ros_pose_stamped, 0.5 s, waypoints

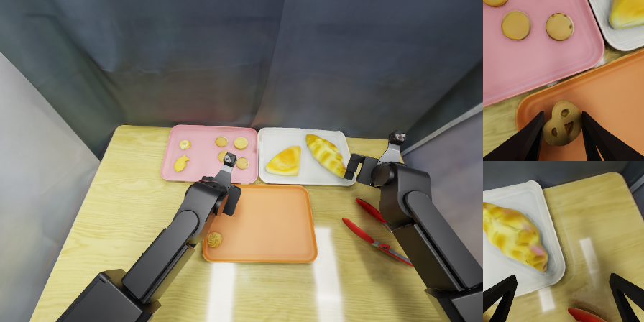R 487 -334 96, 55 -19 -81, -32 -95 0, 99. L 441 56 52, 44 -21 -87, -40 -92 1, 40. Base. Camera 215 25 615, 50 -2 -86, 0 -100 2
right_pose: {position: {x: 0.4866, y: -0.3344, z: 0.0958}, orientation: {x: 0.939, y: -0.155, z: 0.302, w: 0.049}}
right_gripper: {position: 0.0994}
left_pose: {position: {x: 0.4408, y: 0.0558, z: 0.0523}, orientation: {x: 0.948, y: -0.194, z: 0.246, w: 0.058}}
left_gripper: {position: 0.0397}
base: {forward: 0.0000, left: 0.0000, turn_left: 0.000}

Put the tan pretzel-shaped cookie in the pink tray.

right_pose: {position: {x: 0.4868, y: -0.3345, z: 0.0955}, orientation: {x: 0.939, y: -0.155, z: 0.302, w: 0.049}}
right_gripper: {position: 0.1000}
left_pose: {position: {x: 0.4418, y: 0.0585, z: 0.0558}, orientation: {x: 0.947, y: -0.195, z: 0.249, w: 0.056}}
left_gripper: {position: 0.0351}
